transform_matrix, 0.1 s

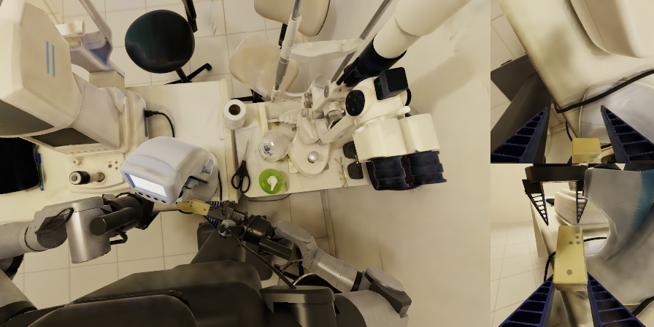R 167 2 43, 42 89 -17, 91 -41 9, 41. L 212 156 65, 10 -6 -99, 93 -35 12, 73. Camera 237 -154 761, 10 0 -99, -11 -99 -1
right matrix: -0.010 0.909 0.416 0.167 0.191 -0.407 0.893 0.002 0.981 0.088 -0.170 0.043; gripper: 0.041
left matrix: 0.354 0.930 0.104 0.212 0.935 -0.350 -0.057 0.156 -0.016 0.117 -0.993 0.065; gripper: 0.073

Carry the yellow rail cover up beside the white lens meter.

right matrix: -0.029 0.928 0.370 0.176 0.216 -0.356 0.909 0.046 0.976 0.107 -0.190 0.036; gripper: 0.000
left matrix: 0.352 0.930 0.103 0.212 0.936 -0.348 -0.056 0.155 -0.016 0.116 -0.993 0.065; gripper: 0.074
